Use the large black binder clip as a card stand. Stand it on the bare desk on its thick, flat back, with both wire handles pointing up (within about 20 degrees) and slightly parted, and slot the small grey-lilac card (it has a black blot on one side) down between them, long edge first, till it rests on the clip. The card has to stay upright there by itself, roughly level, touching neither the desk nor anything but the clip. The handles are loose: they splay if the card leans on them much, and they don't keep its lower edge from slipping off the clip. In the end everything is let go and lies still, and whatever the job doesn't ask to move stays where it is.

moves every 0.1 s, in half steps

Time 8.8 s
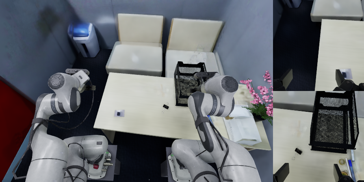C558 R594700368504589545600497497088e574650221 L415697377501588548600501496088e427651227

R489516506496492501500 L514520500496510503500
R479534510492486499500 L526540497495520505500
R468548516490480502500 L538558497493528507500
R469548520490480500500 L538560499493530507500
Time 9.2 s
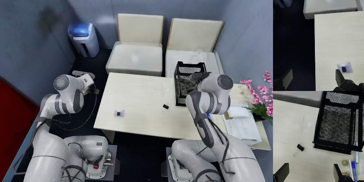C558 R590707370500592540600497508088e578646225 L421706376504590544598505480088e424650228

R478534514492486501500 L526544499495522505500
R478536516492486501500 L527542503495522505500
R476540514492480501500 L531548501495526507500
R476538512492484501500 L530546499495520505500
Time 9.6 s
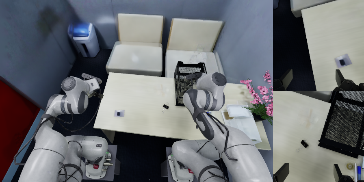C558 R585715372495594533598498520088e582641232 L427716376508592539593508463088e419647231

R478538516492486501500 L529544501495522505500
R476540514490482500500 L530548499493528507500
R478538514492484501500 L530546499495522505500
R479538518492484501500 L531546503497520505500
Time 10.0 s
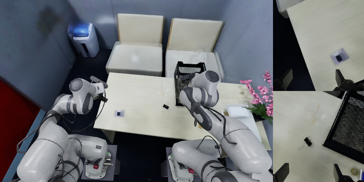C558 R580723375492596527595499531088e585635241 L433725375510594533585510448088e415643237

R476540514492482501500 L528550497493526507500
R478536512492486501500 L528546499493522505500
R479538518492486499500 L529546505495522505500
R478542514490480500500 L529548501495526507500
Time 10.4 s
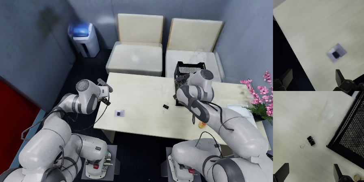C558 R576731377489598520590501543088e587630250 L439735374510596527574511434088e412638244

R478538514492484501500 L528544497495520505500
R481538520492486501500 L529546501495520505500
R480540514492482501500 L528548499493526507500
R480538512490486502500 L527546501495522505500
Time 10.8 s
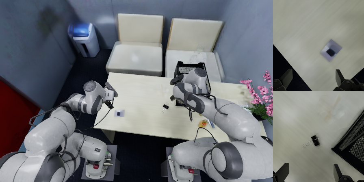C558 R572738379487598513585504552088e587627261 L444744373510597521563510423088e411633253

R481542518492486499500 L529548505495522505500
R480542516490480500500 L529548501495528507500
R482540511492484501500 L528544499495522505500
R485542517492486501500 L529546503495520505500
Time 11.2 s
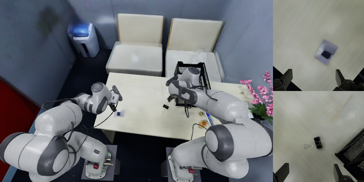C558 R568748382487599504578508562088e585625277 L450755373509598515547509412088e414627269

R484542515492482501500 L528550499493526507500
R482538511490486502500 L527546501495522505500
R485542519490486500500 L527548505495522505500
R487546517492482501500 L525550502493526507500
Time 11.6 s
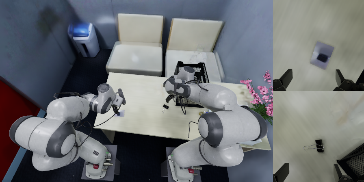C558 R565756384487599496570512570088e581625289 L455765373507599509530507405088e419625283

R488542510492486501500 L524546500493520505500
R490544514492486501500 L527548503495520505500
R494536513492484499500 L520542500495522505500
R494540513492486499500 L522546498495520505500
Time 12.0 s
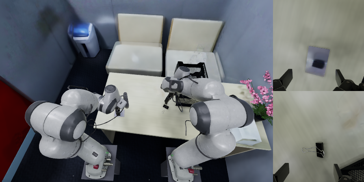C558 R563765386488599489562517577088e577626300 L460774372503600504515503401088e426624295

R496526511496492501500 L517530505498512502500
R497516505496494503500 L511520504498510500500
R501514504496492501500 L506520501498512502500
R503522506494492499500 L508526499496510503500
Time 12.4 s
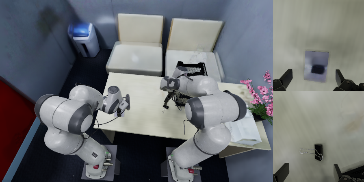C558 R563769388488598485557519580088e574628306 L462780372501600502507502400088e430625302

R501522508496494501500 L509522503498508502500
R501514504498496500500 L507514503498508500500
R500510502498496500500 L504514501498506500500
R501512504498494500500 L506516501498506502500
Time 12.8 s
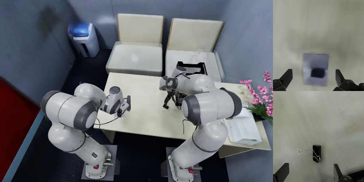C558 R563772388489598483554520581088e572630310 L462783372500600500502500400088e433627306

R501516504496494501500 L509516503498506502500
R501512504 L507512503498506502500
R500506502 L502506502
hold
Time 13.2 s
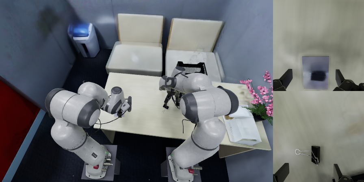C558 R563774389489598481553522582088e571631312 L463785372499600499499499400088e435628309

hold
hold
R497502494500500500474 L500504500500500500488
R496504489500500500474 L496510501500498500488
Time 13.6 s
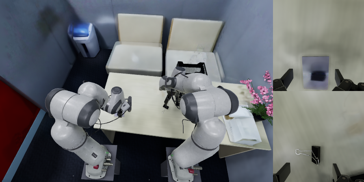C558 R563774389489598481553522582084e571631312 L463785372499600499499499400086e436628309

R496504489500500500477 L496510501500498500490
R498504490500502500487 L496512501
R497506492 L498512500
R497506492 L498512500
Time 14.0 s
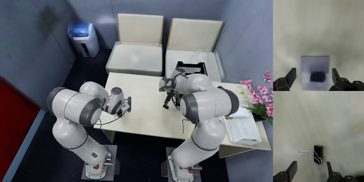C558 R563775386489597481553522582062e571630312 L462787372499600499500499400076e437628311

R497510494 L498514500
R497512496 L500512502502498498500
R498510498 L500510502
R498512500 L500512500
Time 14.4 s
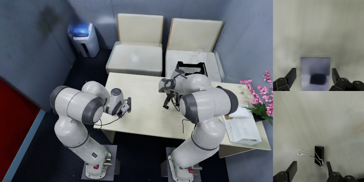C558 R562777385489598481553522582062e571631313 L462789372500600500501500400076e438629313

R500514500 L500514498
R500512500 L500512500
R500514500 L498512502
R500512500 L500512502
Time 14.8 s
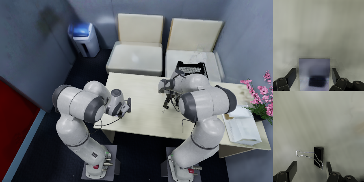C558 R562779385489598481553522582062e570631314 L462791372500600500501500400076e440630315

R500512500 L500512502
R500508502 L500510502
L500508502
L500506502
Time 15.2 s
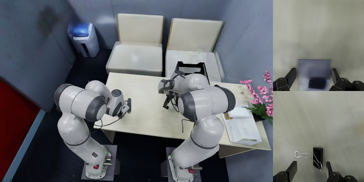C558 R562780385489598481553522582062e570632315 L462793372500600500501500400076e440631317

L500508500
L500508502
L500508500
L500500500
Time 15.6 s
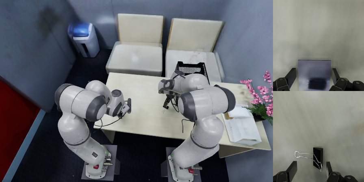C558 R562780385489598481553522582062e570632315 L462793372500600500501500400076e441631317

hold
L500498500
hold
L500494500
L500492498
L498492498
L498498498
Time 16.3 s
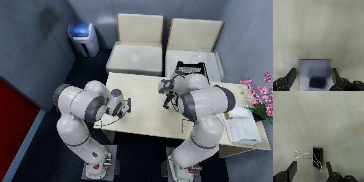C558 R562780385489598481553522582062e570632315 L462792372500600500501500400076e440630316

hold
hold
hold
R500500498500500500460 L500504500
R500500498500500500460 L500506500
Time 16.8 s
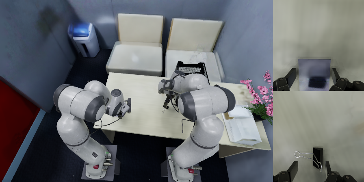C558 R562780385489598481553522582054e570632315 L462792372500600500500500400076e440630316

R500500500500500500460 L500508500
R500500500500500500460 L500508502
R500498500500500500460 L500506502
R500500500500500500469 L502504502
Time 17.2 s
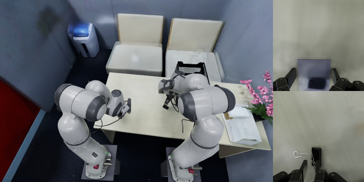C558 R562780385489598481553522582017e570632315 L462793372500600500500500400076e441631317

R500500500500500500478 L500506502
R500500500500500500487 L500500500
hold
hold
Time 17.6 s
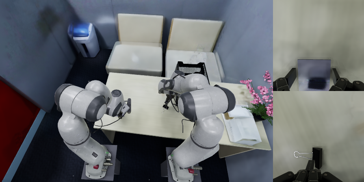C558 R562780385489598481553522582002e570632315 L462793372500600500501500400076e440631317

hold
L500496500
L500492500
L500492500
L500496498
hold
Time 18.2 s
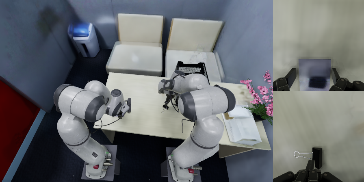C558 R562780385489598481553522582002e570632315 L462792372500600500501500400076e440631316

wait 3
L500502502
L500504502
L500506502
L500508502
L500506502
L500500500
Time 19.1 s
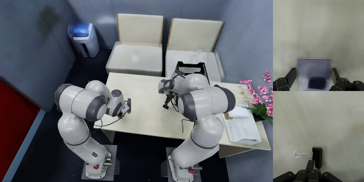C558 R562780386489598481553522582002e570632315 L462793372500600500501500400076e441631317

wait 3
L500496500
L500492500
L500492500
L498496498
hold
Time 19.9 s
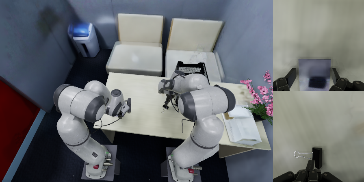C558 R562780386489598481553522582002e570632314 L462792372500600500501500400076e440630316

hold
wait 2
R499498496509500494498 L500500500500500500460
R497498492516500489498 L500500500500500500460
R494498487527500483498 L500500500500500500460
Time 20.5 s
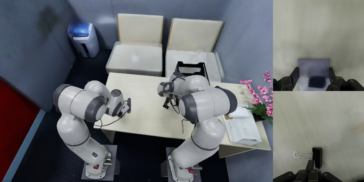C558 R562780385494599489554512583002e570630311 L462792372500600500501500400064e440630316

R491498481531500480498 L500500500500500500460
R491498481535502478498 L500500500500500500460
R493500481534502476498 L500500500500500500460
R495502483534502476498
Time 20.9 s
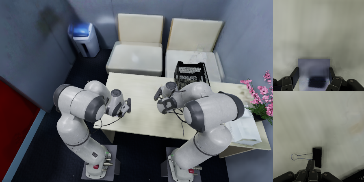C558 R560780383508599512554485583002e572628304 L462792372500600500501500400064e440630316

R498502486534502476498
R497504484538502475498
R493506483544500474498
R493508481548500471498 L502480502498498498490
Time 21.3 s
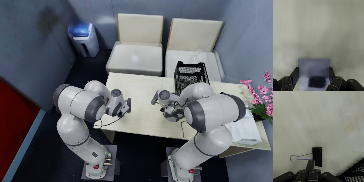C558 R559780381520594527551466579002e572627303 L462792372500600500501500400064e439630315

R493508481553500468498 L503460504495494497490
R493510485557500467498 L505454505490486492490
R492510491561500469498e446508507 L507464503488480488490
R489508496560498471498e432514516 L511478504485478486490
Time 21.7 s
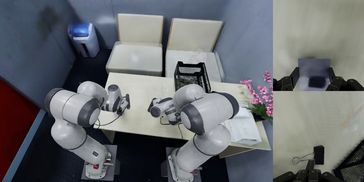C558 R559782377537579550542438567002e566628303 L462785373506600493512493401064e435628310

R487508498556498472498e419522523 L514476508487480486490
R486506500541498480498 L514472508485480486490
R494502503524502488498 L510472508485478486490
R499496508513502494498 L510474510485478486490
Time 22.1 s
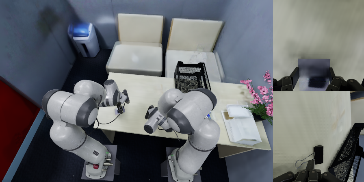C558 R557784376545559567531419550002e554632307 L464779375516598485527481405064e433627309

R499496504511502496498 L512474512487478484490
R493478507503504506498 L514476510487480484490
R494458511496508513498 L514476512487480486490
R489442516488514522498 L515474514487480486490
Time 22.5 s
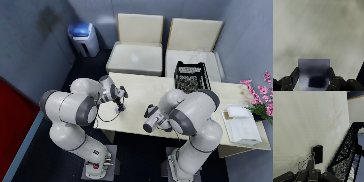C558 R555780377545561565537421549002e558630304 L466775377529594480538470413064e432627309

R488444512485518527498 L517476513487478486490
R478456514483518529498 L515478514487478486490
R477462516485518529498 L515478516485478486490
R475468517485518529498 L515478518485478484490
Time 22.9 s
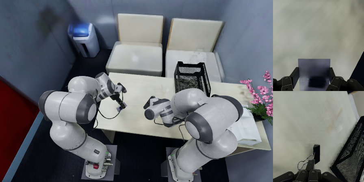C558 R551773379537577551559438551002e571626296 L469770380541588477549457424064e431627310

R472470515483518529498 L515478518487478484490
R471474517483516531498 L517480515487478486490
R473476517483516531498 L517480515487478486490
R474482515483518529498 L517478517487480486490
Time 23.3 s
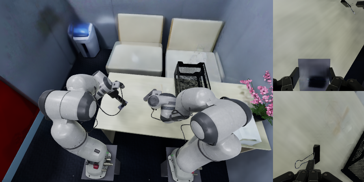C558 R545769382524590537577459549002e575625294 L471766382553582476555446437064e430628312

R472482513483518529498 L516480520487478486490
R468486514483516529498 L517480517485478486490
R470490512481516530498 L518480519487478486490
R470492513481518532498 L516480520487478486490
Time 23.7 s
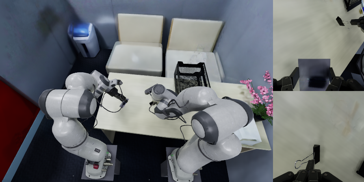C558 R538767384507597524589483542002e576625294 L474762386564574478559435452064e430629314

R468494514481516532498 L516478520487478486490
R470498513481516532498 L517478517487480484490
R468498514481516532498 L516480520487478486490
R466500514481516532498 L516480520487478486490
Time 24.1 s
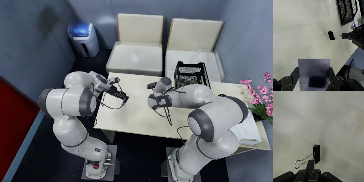C558 R533767387488599512595508530002e573626298 L476757389573565482559425468064e429629316

R466502512483516531498 L518480519487478486490
R468506512483516531498 L518478519487478486490
R467506510483516531498 L514480520487478486490
R477502508489508520498 L510486512492488491490
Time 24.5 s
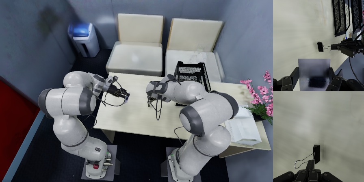C558 R527768388469595503594530517002e567628302 L479753393581557488555418484064e428629316

R483502507491506518498 L508490509495490493490
R482502503491508518498 L510488510495488493490
R481504507491508520498 L510486510494488491490
R485504509492508514498 L507488507495490493490
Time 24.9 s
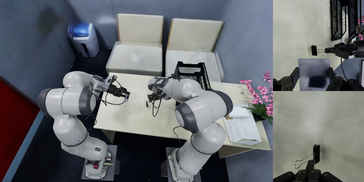C558 R525770389459591499591541510002e564629306 L480751394584553492552415491064e428629317

R482504503492506514498 L505488505495492495490
R487504504494506513498 L505488505495492495490
R491508506495506515498 L505486503495490493490
R491502504496504511498 L505490503497492494490
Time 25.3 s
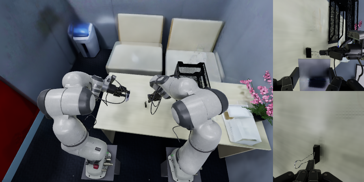C558 R523772390452588497588548504002e561631309 L480750395587550495550413498064e428629316

R491496504 L504496499
R492492501 L504498501
R494492499 L504498501
R496492499 L504498501
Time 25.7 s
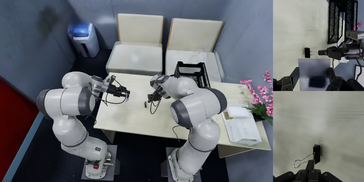C558 R523772390451587497587549503002e561631310 L481749395587549495549413498064e427629316

R494492501 L504498501
R496494501
hold
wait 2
R496504501500500488498
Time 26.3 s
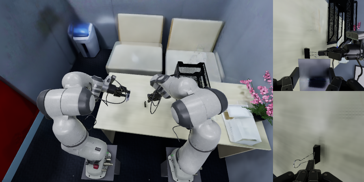C558 R523772390451587497587549503002e561631309 L481749395587549496549413498064e427629316

R494510499502500477498
R489508498503498481498
R489508496501500484498
R502508502501502482498
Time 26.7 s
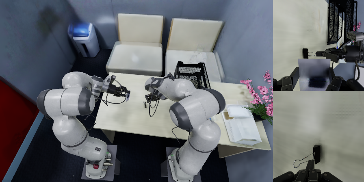C558 R521773390463593498593537504002e559631308 L481749395587549496549413498064e427629316

R498508502501500482498
R491510497500500488498
R502508502
R503506504
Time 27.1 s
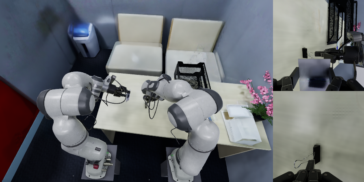C558 R520775389470595498595530503002e557631308 L481749395587549496549413498064e428629316

hold
R500504502
R500504502500498500516
R500504500500498500516
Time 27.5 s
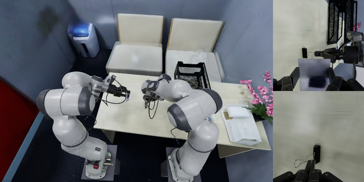C558 R521775390470595497595530504008e557632308 L481749395587549496549413498064e428629316

R500502500500500500514
R498500500502500500505
hold
hold
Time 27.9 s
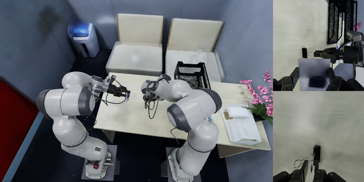C558 R520775390471596498595530504018e557632308 L481749395587549496549413498064e428629316

hold
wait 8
R504488501500502498500
R508474501499506496500
R508466499500504490500
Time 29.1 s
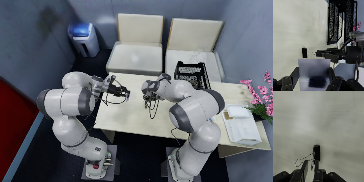C558 R521772390472596499596528502018e558631306 L481749395587549496549413498064e428629316

R506470497499500484500
R500484498500500476512
R494492501499502474512
R488498500499502474540
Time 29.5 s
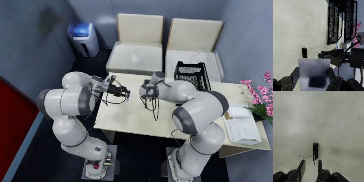C558 R520768389487599499599513502030e560629304 L481749395587549496549413498064e428629316

R486502502500500476536
R487508504500500478535
R486510502501502482527
R492516501500502490518
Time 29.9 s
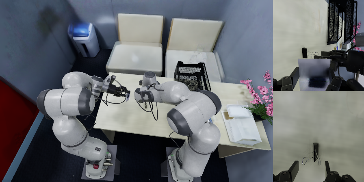C558 R517770389500600500600500502060e555631304 L481749395587549496549413498064e428629316

R496520503499500496510
R501524504
R499526504
R500522502500500500490
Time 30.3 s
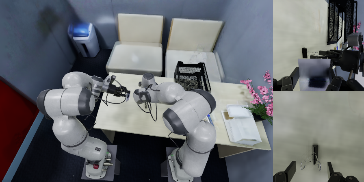C558 R517774389501600499600499502064e551633306 L481749395587549496549413498064e428629316

R500516502500500500490
R500508502500500500481
R502506502500500500488
R502504502500500500482
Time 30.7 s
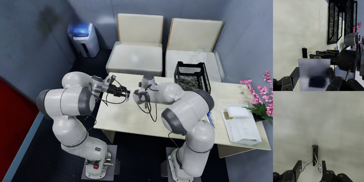C558 R517776389501600499600499503044e550633306 L481749395587549496549413498064e428629316

R502502502500502500492
R500500502500502500488
hold
hold
